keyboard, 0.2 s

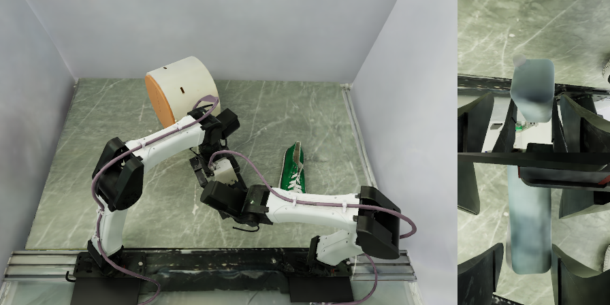R 37 852 351, -18 75 64, 87 -17 46, 46. L 9 843 393, 18 97 -16, 91 -10 41, 70. Camera 953, 3 85 52, 100 -3 0

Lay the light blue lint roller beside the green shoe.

R> x44 L> a1
